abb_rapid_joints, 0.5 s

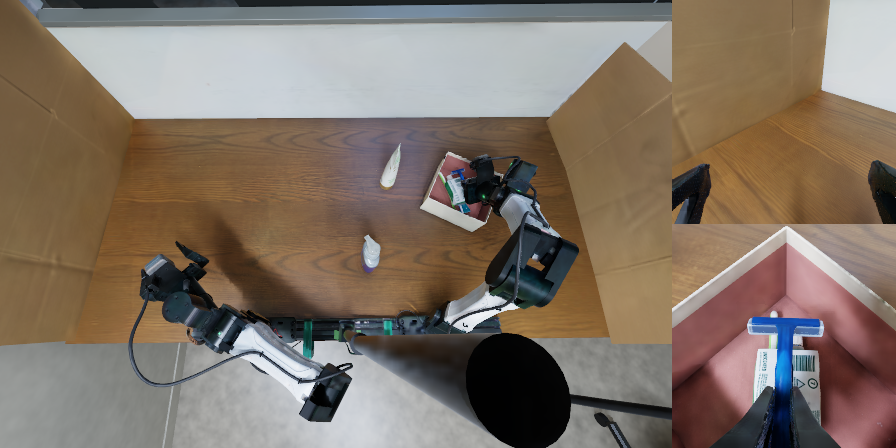R joints -26 107 67 -16 -28 -35, 436 -382 94, 64 19 -74, 30 -95 1, 10. L joints 58 17 13 -1 15 1, 167 447 237, 71 70 -9, 70 -71 0, 92. Camera 21 39 903, 33 -1 -95, -1 -100 0
T_ROB_R: MoveAbsJ [-26.2,107.0,67.2,-16.3,-27.7,-34.8], vmax, fine, tool0;
T_ROB_R: g_MoveTo 9.6;
T_ROB_L: MoveAbsJ [58.1,16.7,13.2,-1.2,14.6,1.4], vmax, fine, tool0;
T_ROB_L: g_MoveTo 92.0;

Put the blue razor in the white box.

T_ROB_R: MoveAbsJ [-26.5,109.3,66.9,-16.2,-27.9,-34.9], vmax, fine, tool0;
T_ROB_R: g_MoveTo 23.8;
